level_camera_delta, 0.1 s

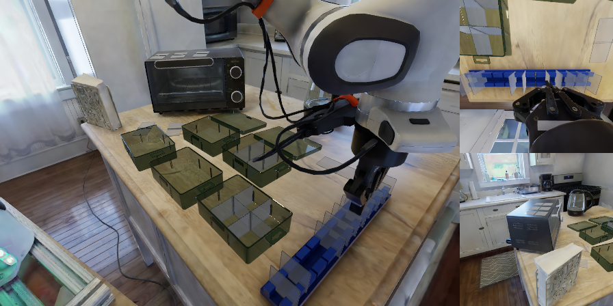R 224 331 318, 0 100 0, 75 0 66, 2. Camera 384, -2 54 84, 100 4 0

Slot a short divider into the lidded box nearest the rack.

R499498501500500500498
